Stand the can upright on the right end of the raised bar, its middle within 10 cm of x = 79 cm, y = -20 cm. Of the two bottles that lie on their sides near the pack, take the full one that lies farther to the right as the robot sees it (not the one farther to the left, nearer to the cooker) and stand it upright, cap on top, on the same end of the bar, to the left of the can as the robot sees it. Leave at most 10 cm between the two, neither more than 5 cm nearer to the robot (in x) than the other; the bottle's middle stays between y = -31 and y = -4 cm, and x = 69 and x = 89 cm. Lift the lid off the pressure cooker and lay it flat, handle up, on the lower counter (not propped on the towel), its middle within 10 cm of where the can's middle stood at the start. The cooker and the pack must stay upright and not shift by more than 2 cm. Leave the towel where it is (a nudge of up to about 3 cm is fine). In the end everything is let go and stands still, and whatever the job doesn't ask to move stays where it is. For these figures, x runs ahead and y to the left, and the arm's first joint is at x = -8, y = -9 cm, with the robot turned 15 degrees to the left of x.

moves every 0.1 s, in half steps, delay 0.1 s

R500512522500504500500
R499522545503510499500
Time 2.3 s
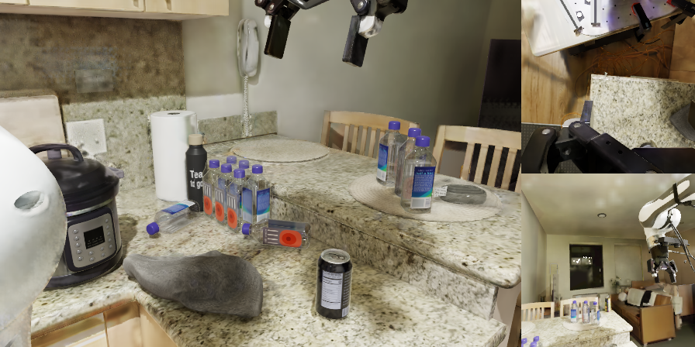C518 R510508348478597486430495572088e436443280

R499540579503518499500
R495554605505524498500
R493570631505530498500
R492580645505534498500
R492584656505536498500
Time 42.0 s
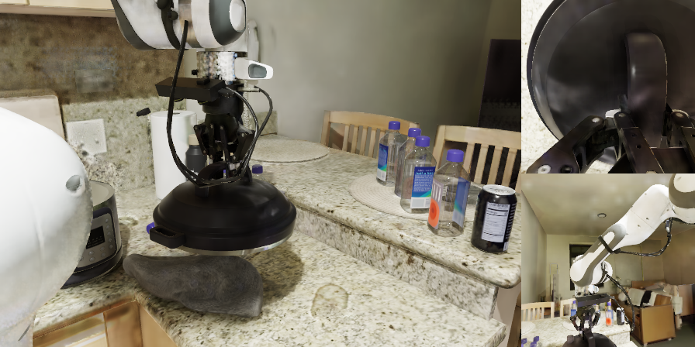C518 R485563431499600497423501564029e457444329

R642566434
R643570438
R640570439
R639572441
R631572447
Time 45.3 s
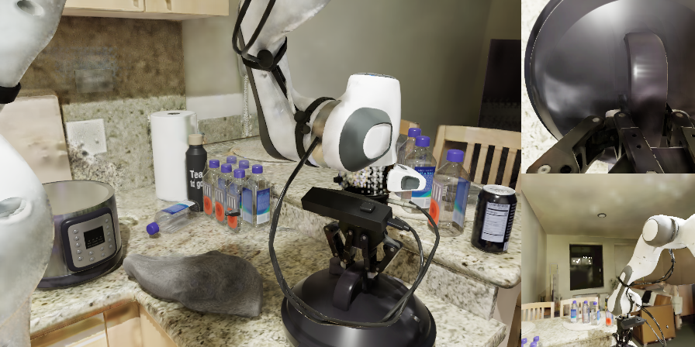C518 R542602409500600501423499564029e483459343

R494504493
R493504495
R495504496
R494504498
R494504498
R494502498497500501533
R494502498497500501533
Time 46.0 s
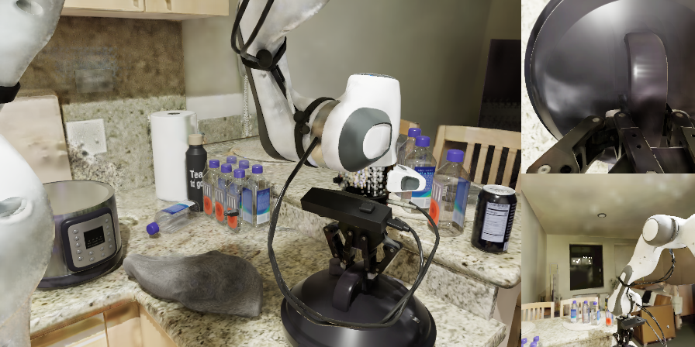C518 R542602408500600501423500564029e483459343

R494502498497500501533
R503494508501500498524
R511468515501500496514
R516448515503500497505
R515414512501502496507
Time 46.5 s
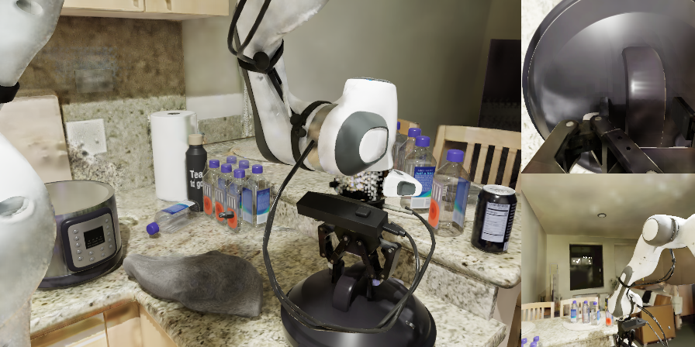C518 R540603407499600499423500564062e482458342

R512388509501502498507
R508374507501502498524
R506370507501500498519
R503394503501500498516
R504418501501500498506
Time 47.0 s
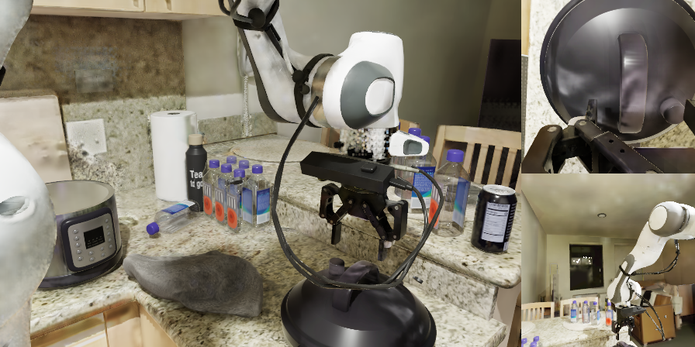C518 R541585408499600500423499564085e477452336

R506452502
R506476502
R506490502
R506494502
R507494503
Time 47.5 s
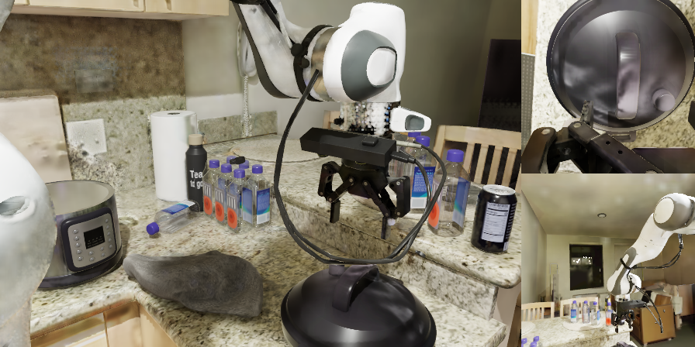C518 R540578408499600500423499564088e473449332

R507494503
R507494503
R507494503
R507494503
R506494502
R502496501
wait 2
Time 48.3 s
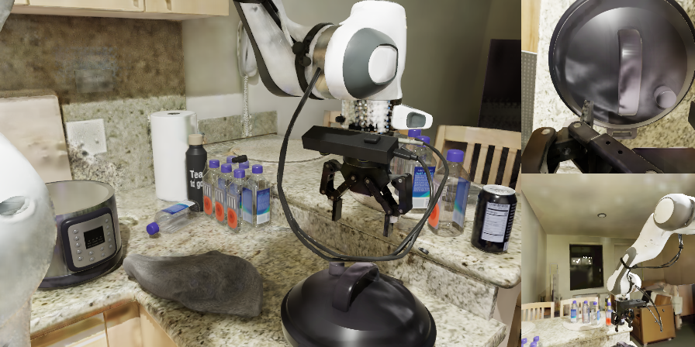C518 R541577408500600500423500563088e474449332

hold
hold
hold
hold
hold
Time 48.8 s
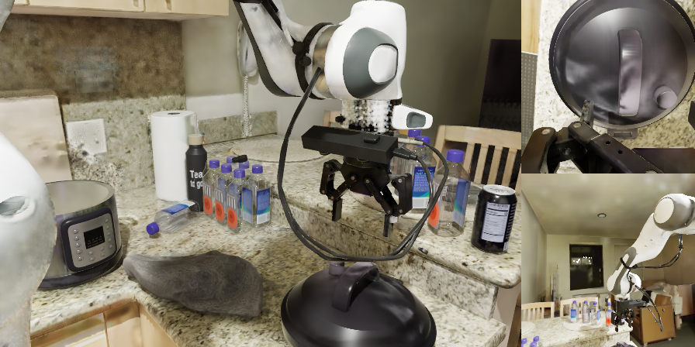C518 R541577408500600500423500564088e474449332

hold
hold
hold
hold
hold
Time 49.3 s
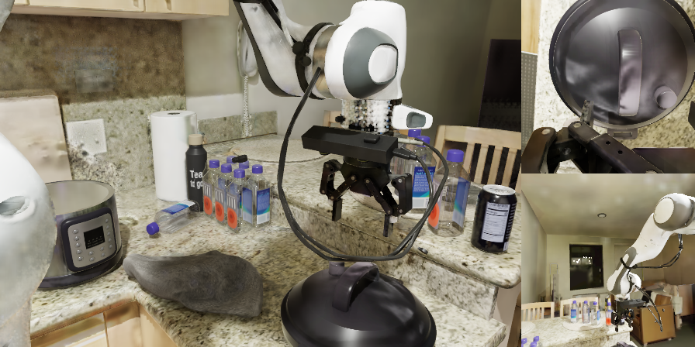C518 R541577408500600500423500564088e474449332

hold
hold
hold
hold
hold
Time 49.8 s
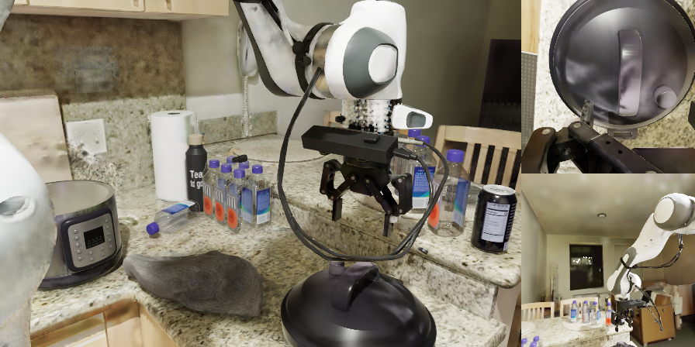C518 R541577408500600500423500564088e474449332

done
